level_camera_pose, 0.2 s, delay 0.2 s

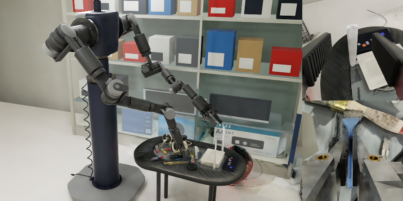R 190 921 1592, 34 93 12, 33 0 -94, 5. L 392 754 1678, 60 57 -56, -68 1 -73, 49. Camera 947, 0 34 94, 100 0 0
R547730648534593512533500406005 L598688670560557444432501427049

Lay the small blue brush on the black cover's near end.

R546726647534593512533500406003 L598688670560557444432501427051
